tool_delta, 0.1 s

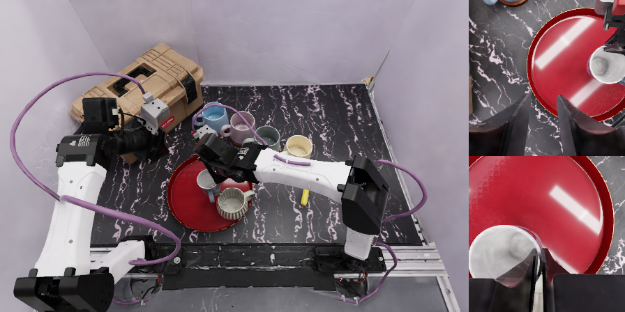R -78 712 368, -41 76 50, 79 2 61, 6. L -215 591 385, 51 65 57, 74 0 -67, 27. Camera 852, -2 86 51, 100 3 0

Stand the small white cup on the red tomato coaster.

R527498473503508503494 L500500500500500500501
